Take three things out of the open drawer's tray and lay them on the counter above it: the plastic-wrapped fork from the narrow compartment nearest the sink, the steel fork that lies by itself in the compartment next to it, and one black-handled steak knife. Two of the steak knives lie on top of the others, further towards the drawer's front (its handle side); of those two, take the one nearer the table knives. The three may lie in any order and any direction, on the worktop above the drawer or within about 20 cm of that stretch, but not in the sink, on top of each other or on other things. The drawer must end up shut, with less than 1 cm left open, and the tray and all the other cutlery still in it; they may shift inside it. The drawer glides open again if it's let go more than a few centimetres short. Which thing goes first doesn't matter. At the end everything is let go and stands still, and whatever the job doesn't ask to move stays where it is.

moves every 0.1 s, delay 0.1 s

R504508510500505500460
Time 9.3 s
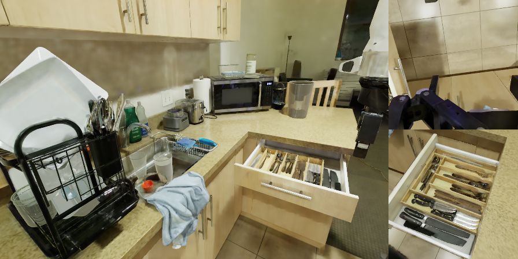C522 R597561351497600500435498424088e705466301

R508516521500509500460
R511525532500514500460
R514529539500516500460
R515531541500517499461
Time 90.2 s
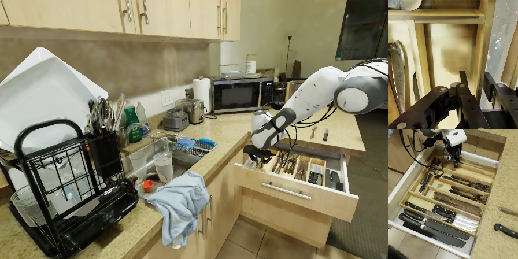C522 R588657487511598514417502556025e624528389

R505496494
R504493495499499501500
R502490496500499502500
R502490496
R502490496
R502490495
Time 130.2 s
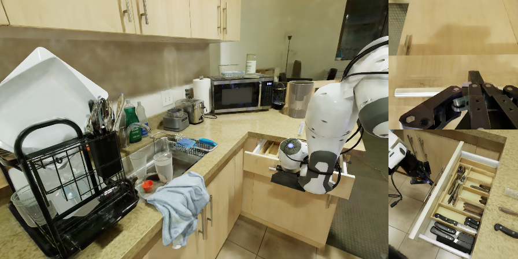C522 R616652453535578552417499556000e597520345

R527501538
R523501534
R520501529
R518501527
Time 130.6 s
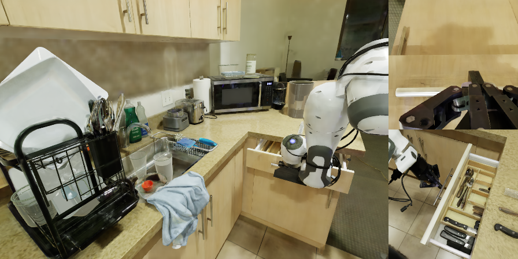C522 R622652462535578552417500556000e599521353

R517501526
R516501526
R517501526
R517501527
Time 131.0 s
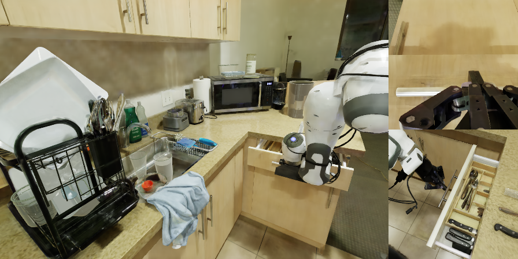C522 R625652466535578552417500556000e601522357

R517502527
R517502527
R517502527
R518502527
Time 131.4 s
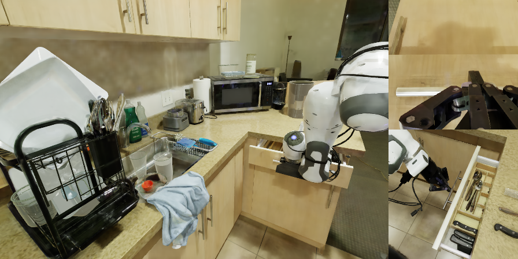C522 R628652471535577552417500556000e602523361

R519502529
R520501531
R521500533
R523499535
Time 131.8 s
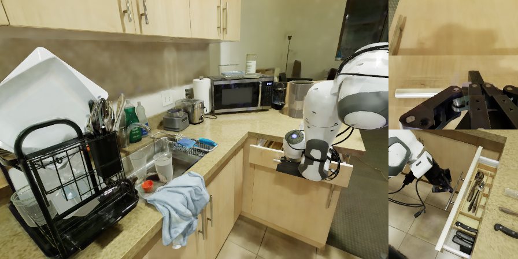C522 R630652473535578552417500556000e604523364

R526498539
R528497543503499498500
R531497547503499498500
R533496549503499498500
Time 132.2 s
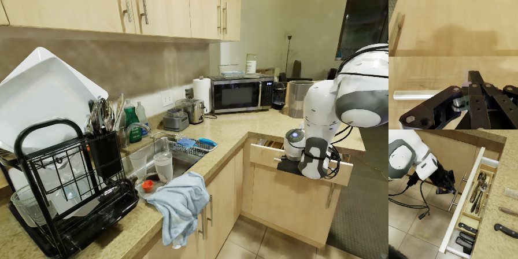C522 R632653477535579551417500556000e606524368

R534495551503499498500
R534495551503499498500
R533495550503499498500
R532495549503499498500
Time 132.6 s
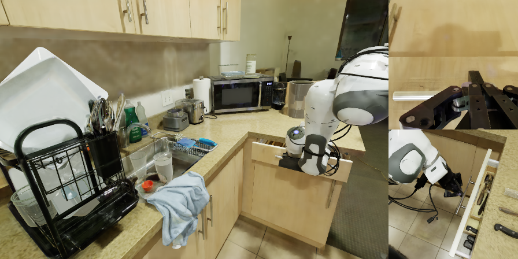C522 R637653484535579551417500556000e610525374

R531495547503499498500
R529495544502499498500
R523495535
R520496531
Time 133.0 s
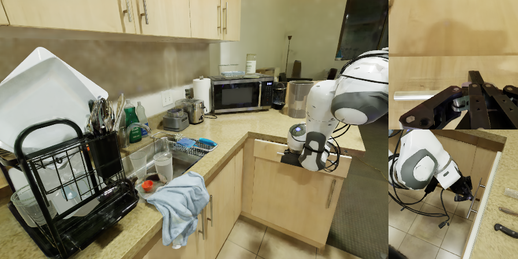C522 R644653494535578552417499556000e615528380

R515498526
R511502522
R507506515
R505510510
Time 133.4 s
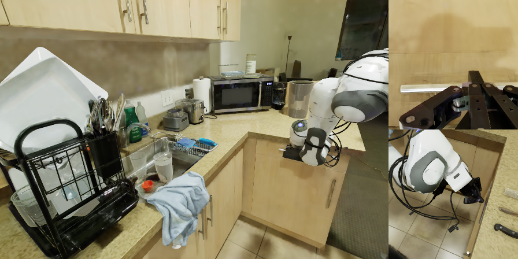C522 R649649501535577554417498556000e619528384

R504512508
R504513509
R506513512
R508513514
R508513515
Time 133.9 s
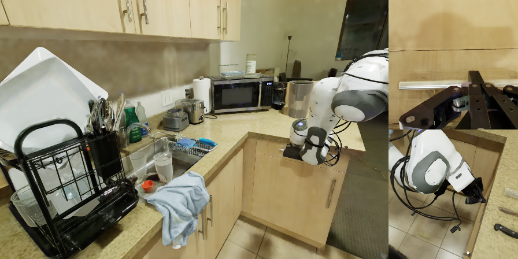C522 R649649502535577554417498556000e620528385

R508513515
R509513514
R509513514
R509513514
R509513514
R509513514
R509513514
R509513514
R509513514
R509513514
R509513514
R509513514
R509513514
R500500500500500500500
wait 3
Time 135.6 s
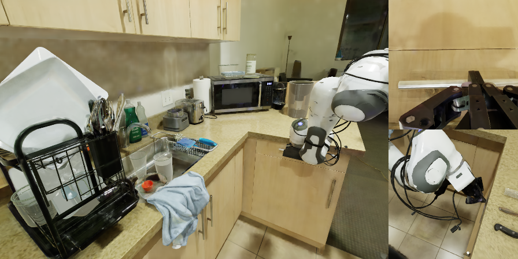C522 R649649503535577554417498556000e620528385

R500502499
R500503498
R500503498
R500503498
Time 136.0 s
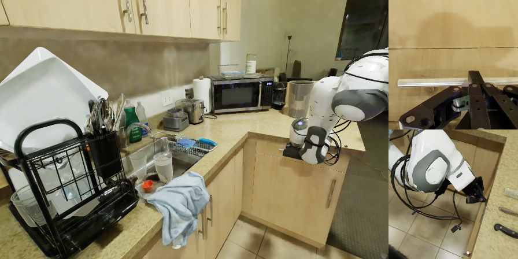C522 R649648503535576554417499555000e620527385

R500503499
R501502499
R501502499
R501502499
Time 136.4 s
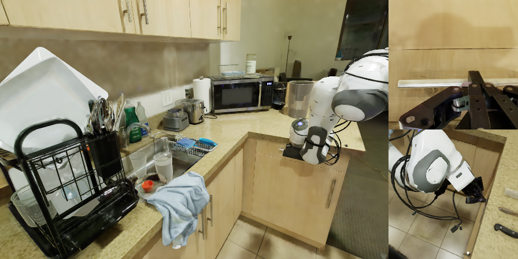C522 R649649503535576554417499556000e620527385

hold
hold
R491499487500500500540
R483497475500500500540
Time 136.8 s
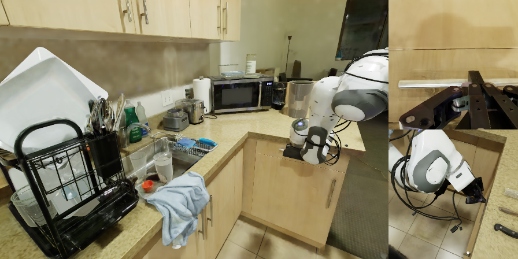C522 R649649502535576554417499556002e620527385

R483496476500500500540
R476482465500500500532
R472468458500500500522
R473449457501501500513
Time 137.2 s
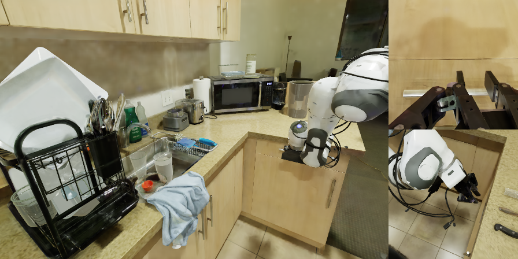C522 R644649496535577554417499555036e616525380

R475436457
R482437463
R490444467
R498463476498503500500
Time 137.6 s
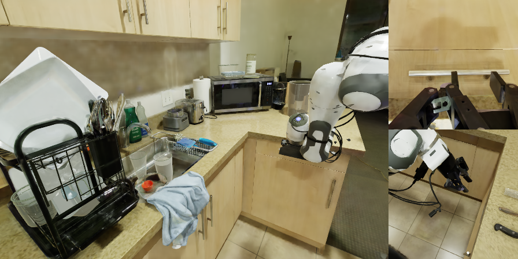C522 R635634487534575556416497554044e610514369

R502479483497502500500
R504490490497501499500
R504494494498500498500
R502495497498500498500
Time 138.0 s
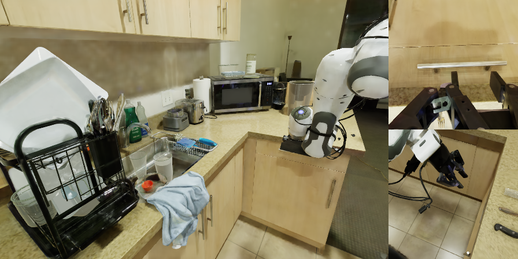C522 R635628482534576555417496556044e610506364

R500495498
R500494499
R499494499
R499496500
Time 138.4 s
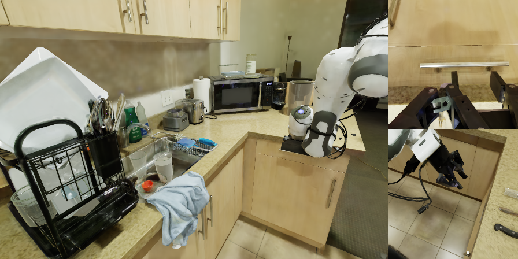C522 R635627482535577554417498556044e610505364

R500498499
hold
hold
hold
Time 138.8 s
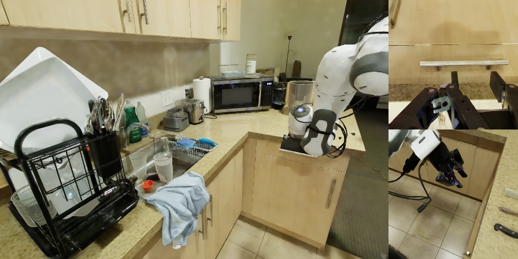C522 R635626482535577554417499556044e610504363

hold
hold
hold
hold
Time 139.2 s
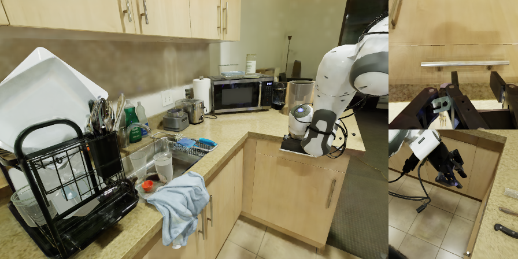C522 R635626481535577554417499556044e610504363

hold
hold
hold
hold
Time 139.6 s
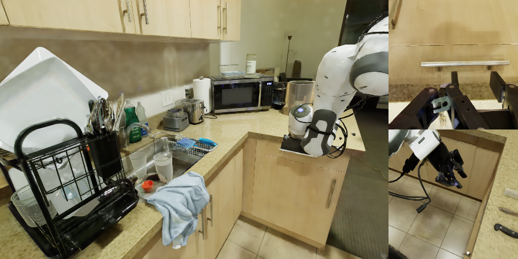C522 R635626481535577554417498556044e610504363

hold
hold
hold
hold
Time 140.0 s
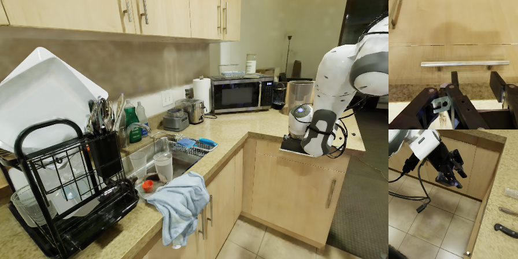C522 R635626481535577554417498556044e610504363

hold
hold
hold
hold
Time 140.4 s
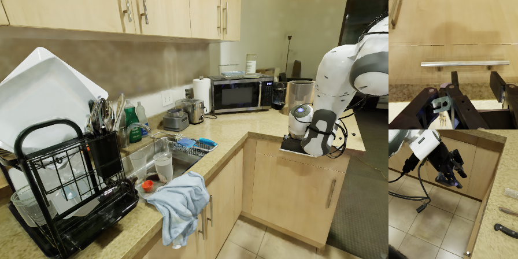C522 R635626481535577554417498556044e610504363

done
